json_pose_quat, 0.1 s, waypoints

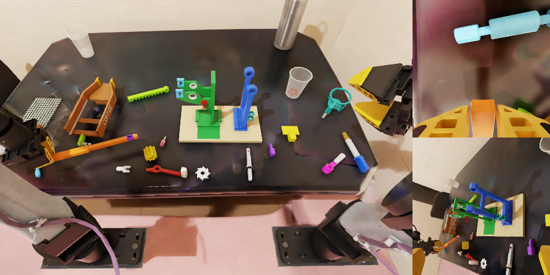R 224 -286 247, 72 60 -33, 13 -59 -80, 93. L 206 412 51, 4 -17 -99, 95 31 -1, 18. Camera -81 11 547, 57 -1 -82, -1 -100 0
{"right": {"position": [0.224, -0.286, 0.247], "rotation": [0.433, -0.807, 0.126, -0.381], "gripper": 0.093}, "left": {"position": [0.206, 0.412, 0.051], "rotation": [0.066, 0.585, 0.806, -0.055], "gripper": 0.018}}

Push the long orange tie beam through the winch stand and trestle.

{"right": {"position": [0.221, -0.283, 0.248], "rotation": [0.429, -0.809, 0.125, -0.381]}, "left": {"position": [0.204, 0.410, 0.053], "rotation": [0.067, 0.586, 0.806, -0.052], "gripper": 0.000}}
